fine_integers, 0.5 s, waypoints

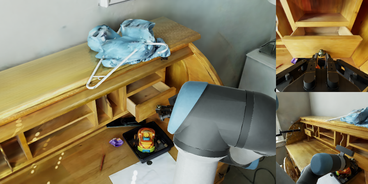R 662 -108 29, 82 28 -50, 32 -95 0, 21. Camera -105 258 798, 74 -25 -62, -33 -95 0
66191,-10758,2924,-25517,-4202,-14786,2065

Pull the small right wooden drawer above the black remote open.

63624,-11628,2923,-25524,-4185,-14775,3
